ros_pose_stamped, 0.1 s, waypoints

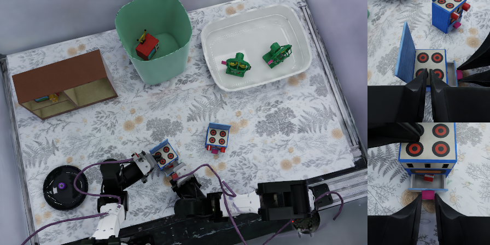R 197 73 29, 84 30 -45, 33 -94 -1, 22. L 260 115 92, 33 -91 -26, -94 -33 -3, 4. Camera 57 88 1387, 22 -6 -97, -27 -96 0
right_pose: {position: {x: 0.1969, y: 0.0734, z: 0.0288}, orientation: {x: -0.839, y: -0.142, z: -0.518, w: 0.091}}
right_gripper: {position: 0.0216}
left_pose: {position: {x: 0.2604, y: 0.1153, z: 0.0918}, orientation: {x: 0.641, y: -0.467, z: 0.504, w: 0.342}}
left_gripper: {position: 0.0038}

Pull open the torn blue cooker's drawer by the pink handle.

right_pose: {position: {x: 0.1724, y: 0.0610, z: 0.0282}, orientation: {x: -0.841, y: -0.154, z: -0.509, w: 0.095}}
right_gripper: {position: 0.0121}
left_pose: {position: {x: 0.2575, y: 0.1174, z: 0.0849}, orientation: {x: 0.654, y: -0.461, z: 0.493, w: 0.340}}
left_gripper: {position: 0.0033}
